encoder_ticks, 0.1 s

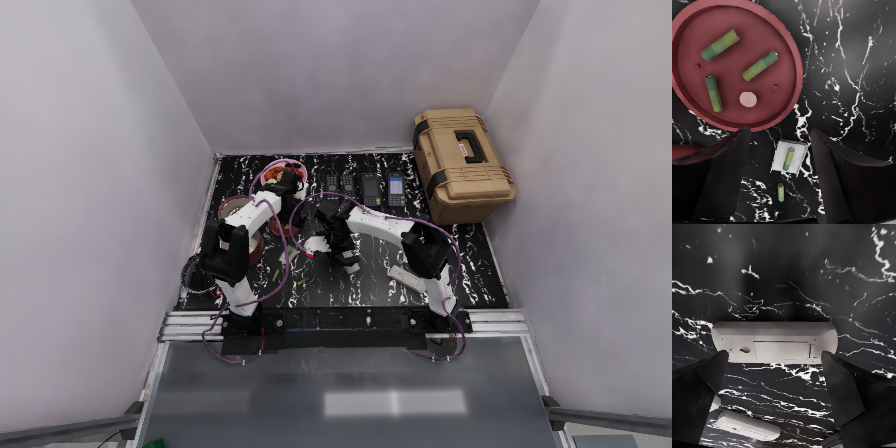R joints 53 116 91 -60 -13 -60, 231 4 44, -13 17 -98, 92 39 -5, 92. L joints -20 101 74 -44 -1 0, 339 188 69, 32 -10 -94, -32 -95 0, 61. Camera -179 32 952, 50 0 -86, -1 -100 0
2646,3373,3080,1365,1905,1370,92,1826,3197,2886,1548,2039,2051,61

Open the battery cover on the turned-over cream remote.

2643,3375,3077,1370,1904,1366,92,1826,3197,2886,1548,2039,2051,61
